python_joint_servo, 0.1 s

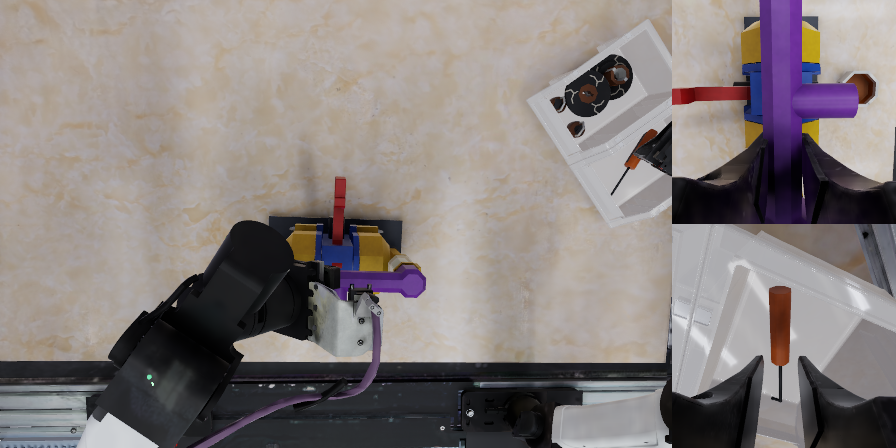R joints -22 124 100 -50 3 8, 422 -476 48, 24 -14 -96, -51 -86 0, 28. L joints -35 95 89 -58 33 49, 266 34 199, -3 -66 -75, -100 3 1, 24. Camera 401 23 783, -11 -3 -99, 0 -100 3
right.servo_j([-0.376, 2.156, 1.749, -0.868, 0.045, 0.143])
right.gripper.move(0.028)
left.servo_j([-0.615, 1.653, 1.552, -1.018, 0.581, 0.849])
left.gripper.move(0.024)

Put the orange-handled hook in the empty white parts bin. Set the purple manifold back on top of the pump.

right.servo_j([-0.367, 2.042, 1.781, -0.933, 0.033, 0.083])
right.gripper.move(0.029)
left.servo_j([-0.615, 1.642, 1.503, -0.965, 0.582, 0.845])
left.gripper.move(0.000)
